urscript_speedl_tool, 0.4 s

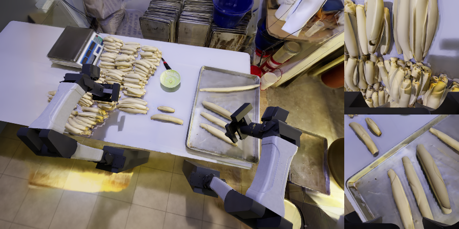R 300 601 111, -35 85 39, 77 2 64, 74. L -420 636 337, -2 97 25, -13 24 -96, 46. Camera 794, -1 95 31, 100 1 0

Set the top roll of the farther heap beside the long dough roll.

speedl(in_tool([0.000, 0.000, 0.000, 0.00, 0.00, 0.00]), a=5) # right
rq_move(0) # right
speedl(in_tool([-0.068, 0.002, 0.007, 0.02, 0.01, 0.00]), a=5) # left
rq_move(96) # left
